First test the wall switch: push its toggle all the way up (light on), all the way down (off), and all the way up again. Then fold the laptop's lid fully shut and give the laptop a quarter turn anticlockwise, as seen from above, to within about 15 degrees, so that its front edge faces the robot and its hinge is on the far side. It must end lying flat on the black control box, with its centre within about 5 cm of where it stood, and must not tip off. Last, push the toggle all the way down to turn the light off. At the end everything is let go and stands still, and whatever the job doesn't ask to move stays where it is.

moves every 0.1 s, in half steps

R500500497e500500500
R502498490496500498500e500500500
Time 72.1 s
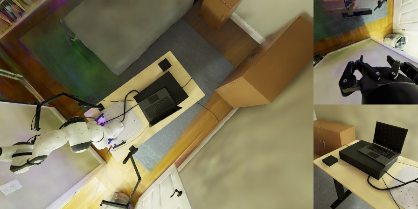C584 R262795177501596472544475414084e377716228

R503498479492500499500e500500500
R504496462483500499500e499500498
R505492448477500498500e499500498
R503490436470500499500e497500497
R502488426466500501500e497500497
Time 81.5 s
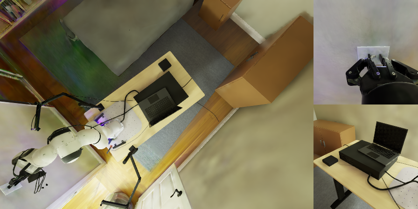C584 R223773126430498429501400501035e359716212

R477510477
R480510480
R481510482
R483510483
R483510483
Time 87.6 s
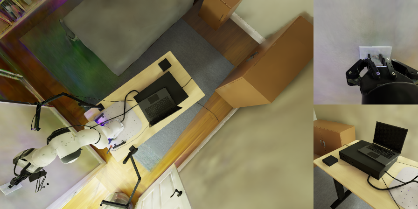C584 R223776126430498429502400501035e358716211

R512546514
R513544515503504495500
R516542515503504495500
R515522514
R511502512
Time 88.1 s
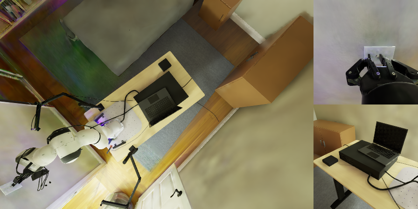C584 R225780128430500429500400500035e358716212

R504482507
R500470503
R496468498
R492470494
R492480491
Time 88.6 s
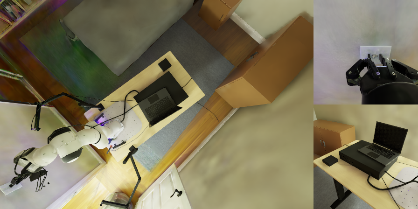C584 R224775128430499429502400500035e359716212

R492490491
R493496492
R495502494
R496504495500502494500
R496504495500502494500
R496504495500502494500
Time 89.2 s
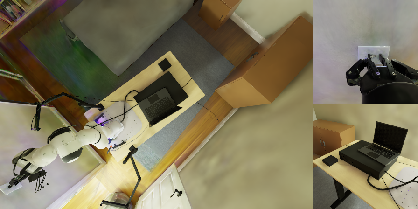C584 R224774127430499429502400500035e359716212

R496504495500502494500
R496504495
R497504497
R496504498
R496502501
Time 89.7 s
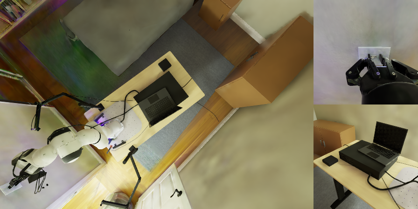C584 R224774126429501429500400499035e359716212

R494502502
R495500504
R497500503
hold
hold
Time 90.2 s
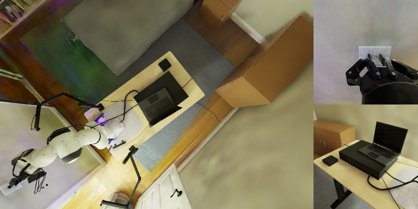C584 R223775126429501430500400499035e359716212

hold
R501488502
R501478502
R501470502
R504466502
R508462503
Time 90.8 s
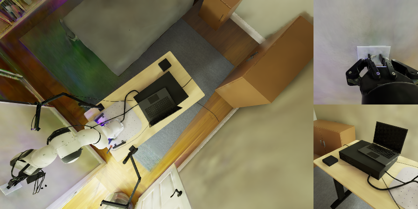C584 R223773126428502430499400499035e359716212

R511456506
R515450511
R517446514497496505500
R522446516497496505500
R523452517497496505500
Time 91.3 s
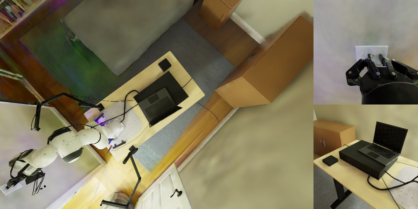C584 R223771127428502431498400499035e361715213

R538460531497496505500
R550468542498496504500
R551478540500496503500
R555486542500494503500
R557494541501494502500
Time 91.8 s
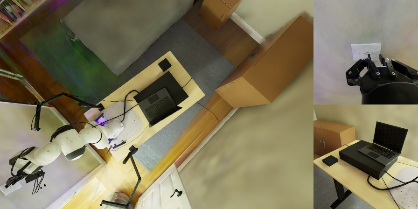C584 R227766132427501431499400500035e366715216

R554502538501494502500
R549504535501494502500
R545502530501494502500
R542502527500494503500
R539500527500494503500
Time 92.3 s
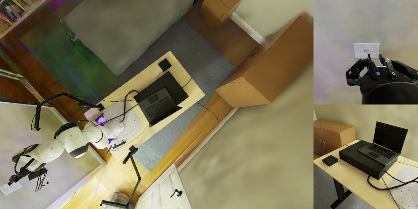C584 R231767136427501431499400500035e371715220

R538500525500494503500
R538500525500494503500
R533498519500494503500
R529498515500494503500
R526498512500494503500
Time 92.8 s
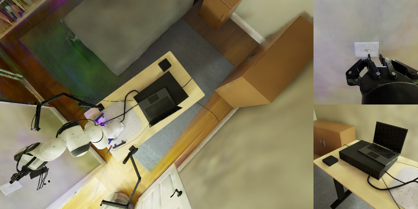C584 R233767138427501431499400500035e373715222

R524500509500494503500
R522500510500494503500
R521500509500494503500
R519498507
R517496504
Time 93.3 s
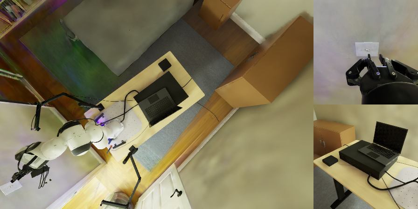C584 R235767139428501430499400499035e375715223

R511496498
R506498495
R500500494
R497500497
R496502498
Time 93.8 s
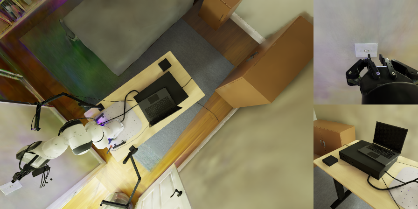C584 R237767139429500429500400500035e376715224

R494502500
R496502498
R496502498
R496502498
R496502498
R496502498
R496502498
R496502498
R496500498
R496500498
R496498498
R496498498
R496498498
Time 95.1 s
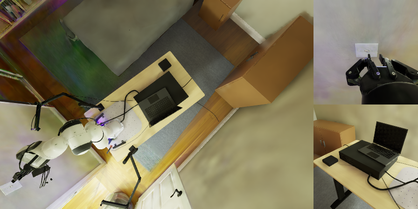C584 R236767139429500429500400500035e375715224

hold
hold
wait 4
R509496489500496500500e503500503
R536484456498486501500e508502509
R580468406498470501500e514502519
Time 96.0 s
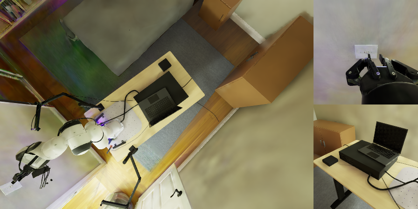C584 R238766135432500427500400500035e375715224

R636450355497450503500e523506533
R698430319497434503500e529508549
R661442371497448503500e528508544
R703434371496440501500e529512557
R757430366498428501500e525516571
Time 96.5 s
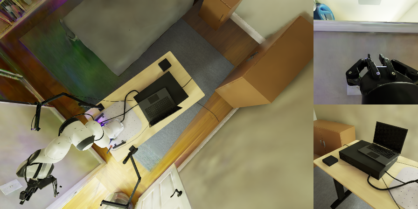C584 R269756104463497407502400502035e377716229

R712448403498442501500e521514561
R767446408501430502500e516518576
R820446426504418502500e505524591
R755460455506436500500e503522577
R796458478507428502500e490526589
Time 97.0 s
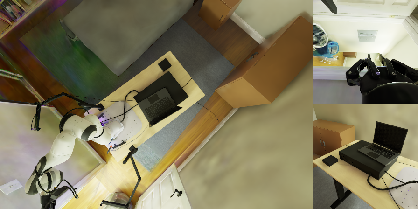C584 R320745083511499401503400501035e376718239

R827460510510420505500e475532596
R755474522508438503500e479528579
R774474550510434505500e463534583
R782480583512428508500e449538584
R715488576511446506500e458532568
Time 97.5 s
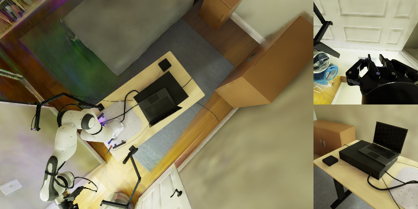C584 R374738085555506417507400497035e369722251

R716488598512444508500e446536566
R706494618512444511500e438540562
R710498635513442515500e428542557
R683500637510448515500e427542550
R638502621508460512500e438538541
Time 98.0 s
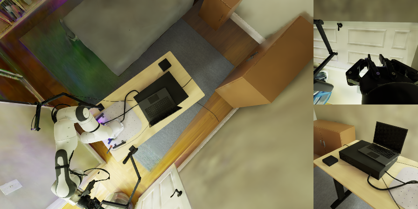C584 R414736103580517442517402494035e358727258

R584506591507474508500e457530532
R537510558504486505500e477522525
R512512535503494503500
R500512521
R499510517
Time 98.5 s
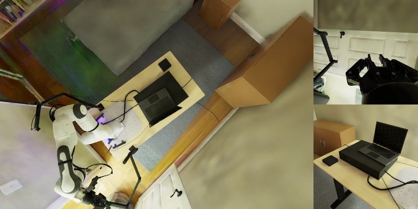C584 R422735110584520449520402495035e353729260

R498510515
R498508515
R496506514
R496504511
R497502508
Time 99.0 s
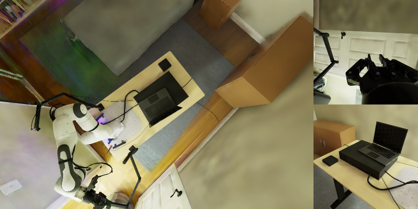C584 R422736112584521450520402494035e353730261

R497502503
hold
R497500497
R499500496
hold
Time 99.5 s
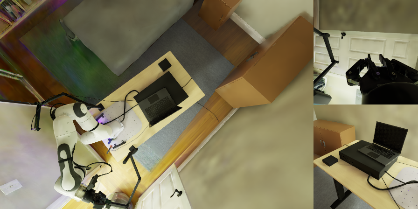C584 R422737113584520450520402494035e353731262

hold
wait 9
R500496497
R500496497
hold
hold
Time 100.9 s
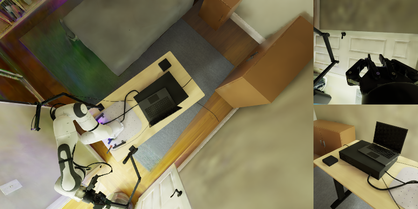C584 R422737112584521450521402494035e353730262

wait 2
R508504503501496502500e497498497
R533512511507490505500e490492485
R572528522512480511500e481484466
R615546538519468518500e471474443
R658564556526456527500e465464417
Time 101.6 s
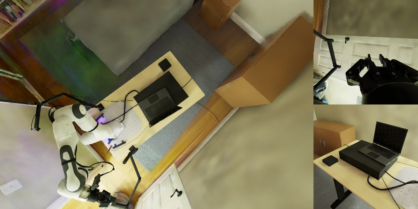C584 R432741117587529461528404490035e352728257

R687582581530448535500e468456393
R705598605532442543500e477450374
R713612632532438552500e495450361
R710624659527438561500e517450352
R647586614517456544500e522464391
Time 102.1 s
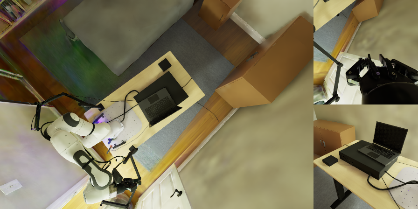C584 R469762141579561502561421489035e349721237

R636592631512456548500e541468395
R625602659508452554500e558472399
R629620700500446567500e575476397
R625628723492444570500e597478405
R590590658492462549500e581486435
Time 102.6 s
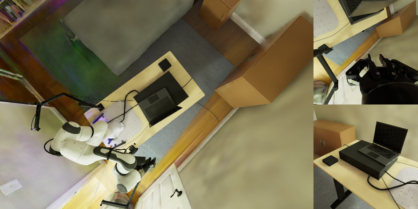C584 R492785176545586524587452511035e359716220

R573586651484464546500e591490450
R555586651477462547500e596496464
R547588669468460546500e601500476
R545586676465460542500e603504490
R537576661464464534500e598508502
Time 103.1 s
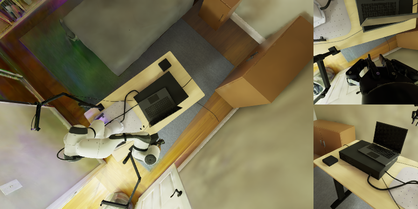C584 R500803206511598514591484537035e376715215

R528562632467470526500e586510513
R520542599473476518500e566510514
R514522565482482510500e543508513
R509504535488488505500e522504507
R504494517496492501500
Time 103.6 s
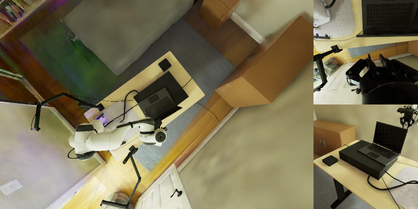C584 R503812222500600501588500548035e387716217

R502488511
R499488511
R499490511
R499490511
R498492510
